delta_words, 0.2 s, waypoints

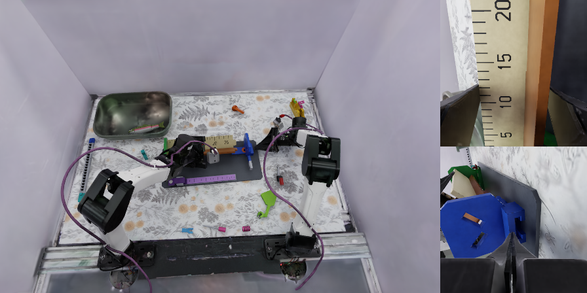R 173 931 513, -90 38 23, 38 92 -3, 0. L -99 896 487, 45 63 63, 7 68 -73, 80. Camera 966, 1 88 48, 100 -1 0

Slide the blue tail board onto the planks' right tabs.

R left 14 down 1 away 1 tipaway 0 L close 41
